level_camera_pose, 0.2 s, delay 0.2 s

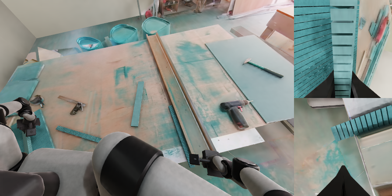R 234 685 15, -16 99 -4, 14 6 99, 0. L -874 678 206, -59 64 -49, -50 -76 -40, 16. Camera 733, -7 84 53, 100 9 0
R558671254484599496514506599000 L282669302441564451450424460016

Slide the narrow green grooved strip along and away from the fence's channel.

L281670301441565451450424460002
